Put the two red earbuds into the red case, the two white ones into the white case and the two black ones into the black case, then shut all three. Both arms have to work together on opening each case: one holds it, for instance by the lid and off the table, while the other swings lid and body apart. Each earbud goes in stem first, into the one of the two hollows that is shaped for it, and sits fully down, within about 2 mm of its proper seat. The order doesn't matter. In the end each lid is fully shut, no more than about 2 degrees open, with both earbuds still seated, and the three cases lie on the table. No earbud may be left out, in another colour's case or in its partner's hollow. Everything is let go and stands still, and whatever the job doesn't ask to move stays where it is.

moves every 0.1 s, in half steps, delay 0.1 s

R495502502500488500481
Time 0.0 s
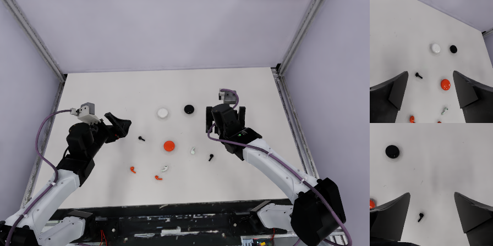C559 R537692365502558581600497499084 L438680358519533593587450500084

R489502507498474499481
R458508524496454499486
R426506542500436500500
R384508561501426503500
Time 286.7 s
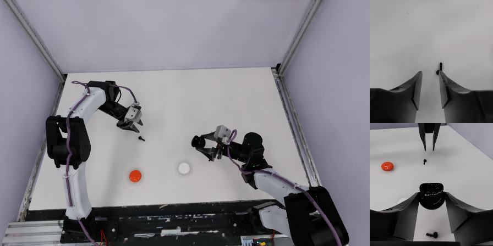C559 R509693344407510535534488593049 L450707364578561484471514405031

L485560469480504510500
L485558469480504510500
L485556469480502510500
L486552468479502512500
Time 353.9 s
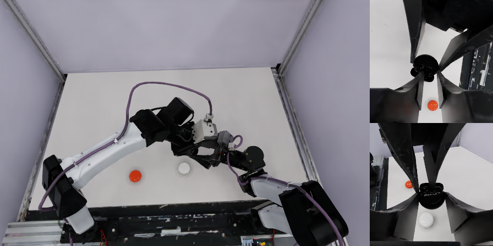C559 R501684333404490525525500597049 L505678326561578510514502401024

hold
L496496501
L488490504
L479482505
L471472509
L459458509
L445442513
L452442517
L461452514
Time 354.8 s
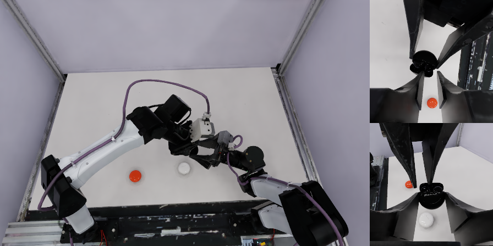C559 R501684333404490525525500597049 L502675326562579507513499401024

L474468508
L482480504
L484480509
L486480510
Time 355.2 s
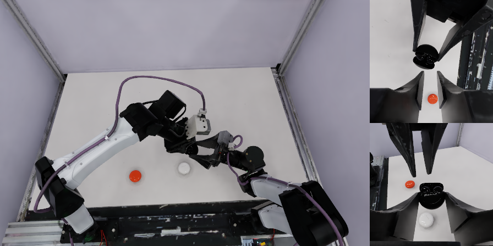C559 R501684333404490525525500597049 L499673326562578507513499401024

L488480511
L489488509
L492494506
L495496502
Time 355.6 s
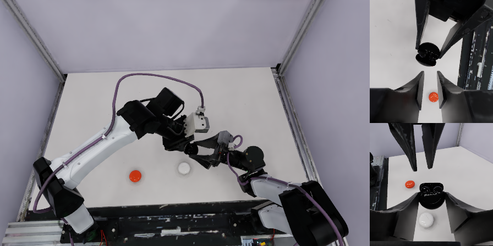C559 R501684333404490525525500597049 L498671327562578508513500401024

hold
hold
hold
R504506501498498495490 L493500485
R508510503498498489490 L484500467502502501500
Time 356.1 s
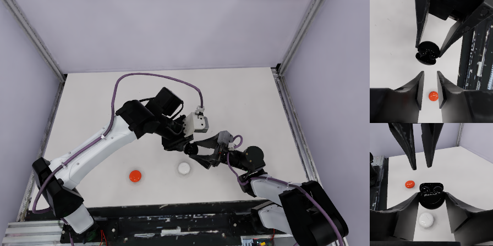C559 R501684333404490525525500597049 L498670327562578508513500401024

R527546503493494477490 L467502438502504501500
R542582502491490465490 L454510418
R554620497487488459490 L458516420499506504500
R556642490484484461490 L470518433499506502500
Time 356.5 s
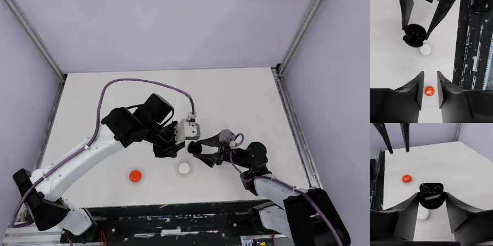C559 R506688335403499526526498597049 L491668318562578508511501401024

R553646482485482463490 L489522464
R552646478485480465490 L498534482495500507500
R539620473489480471490 L508532494495498507500
R529596472491480476490 L510532497495498507500
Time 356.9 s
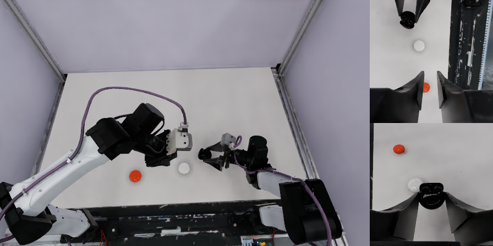C559 R516708337405519524524500597049 L487666312564576508509503400024

R518580466490482467490 L510532497495498507500
R513574462487484457490 L510532497495498507500
R516564465485488457490 L509530499496498505500
R519560462484490461490 L508524503
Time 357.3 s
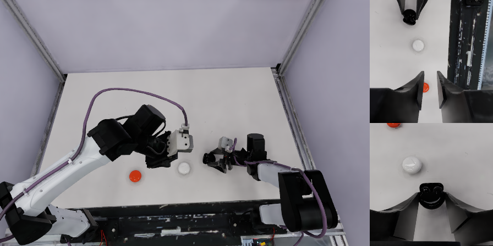C559 R520718336408535519519499598049 L487667311563577508509502400024

R521554463483494464490 L505516504
R521548465483494469490 L503504503
R515538469485494469490
R509530474486494472490
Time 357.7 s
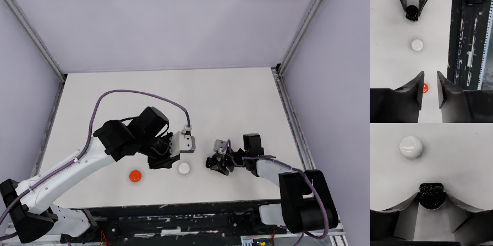C559 R524724334415550516518499598049 L488670312562578507510501401024

R507530473485496471490
R505528472484498473490
R503522473486498480490
R502514477489498488490
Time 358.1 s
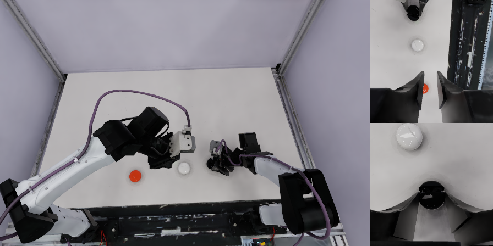C559 R525727333422561514517500599049 L488670312562578508510501401024

R501510479489498494490
R498506480492498497490
R496504482492496499490
R496502482494496500490
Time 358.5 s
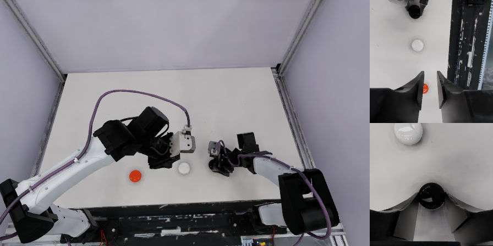C559 R526729333425564513518501598049 L488670312562578508510501401024

R495502483494496500490
R496502486496498501490
R497502490
R498502495
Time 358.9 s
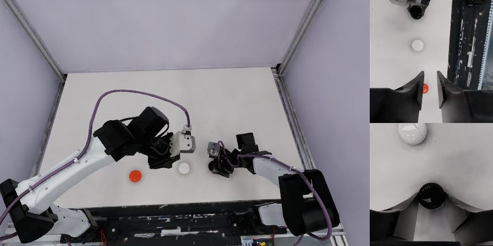C559 R526729331425565511517502599049 L488670312562578508510501401024

R499500497
hold
R499500497499500502514
R499500497499500502513
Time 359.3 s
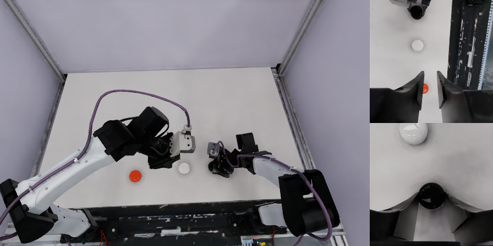C559 R526729331425565511516503599049 L488670312562578508510501401024

R499500497499500502513
hold
hold
hold
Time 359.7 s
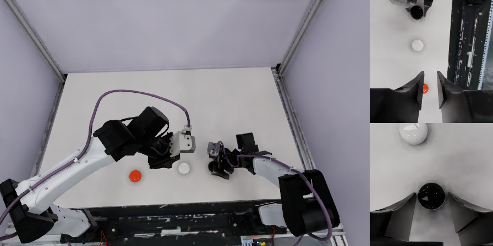C559 R526729331425565511516503599062 L488670312562578508510501401024

hold
R499488497
R501474498
R501444498
R500418500
R499400504
R500398500
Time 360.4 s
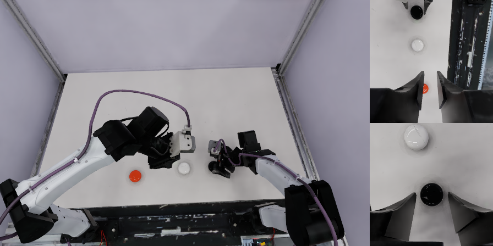C559 R525721331424564512516500599062 L488670312562578508510501401024

R502438488490500499500
R503474484486500497500
R506500483486500497500
R504504489488500498500
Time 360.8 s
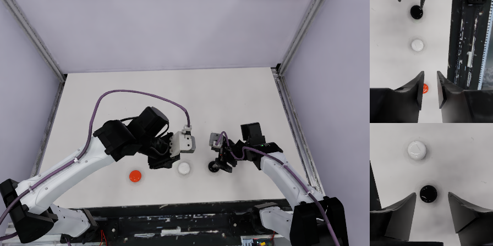C559 R525710332424563512516500599062 L488670312562578507510501401024

R503500499494500498500
hold
R500496506
R500498506
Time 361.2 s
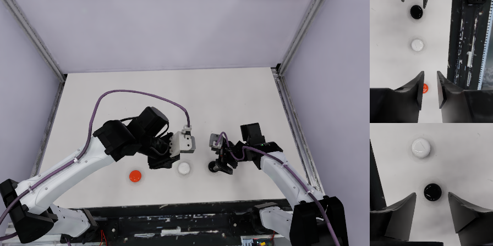C559 R525710330424564510516503599062 L488670312562578507510501401024

R501500504
hold
hold
hold
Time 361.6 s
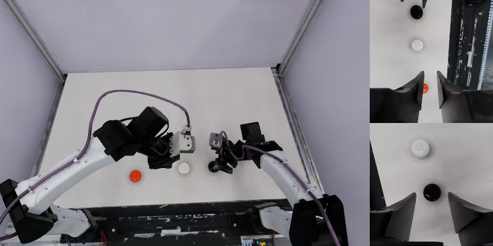C559 R525710331424565510516504599062 L488670312562578507510501401024

hold
hold
hold
hold
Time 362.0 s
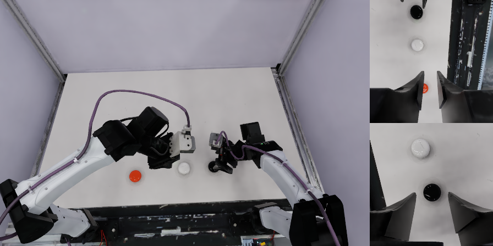C559 R525710331424565510516504599062 L488670312562578507510501401024

hold
hold
hold
hold
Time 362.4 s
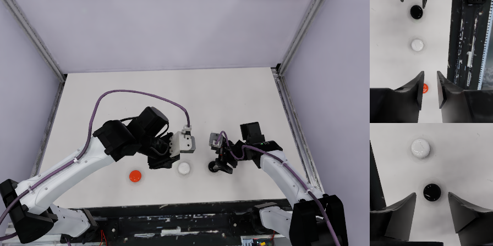C559 R525710331424565510516504599062 L488670312562578507510501401024

hold
hold
hold
